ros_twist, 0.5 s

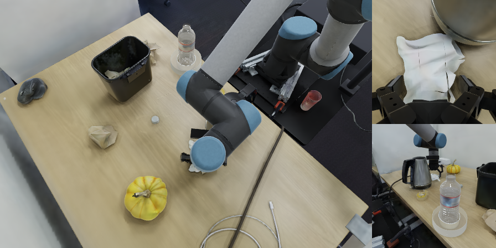R 566 102 11, -20 -17 -96, -67 74 1, 85. Camera 776 251 780, -30 -34 -89, -74 67 0

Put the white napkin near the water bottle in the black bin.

twist: {linear: {x: 0.002, y: 0.002, z: 0.010}, angular: {x: 0.00, y: -0.01, z: 0.00}}
gripper: {position: 0.046}
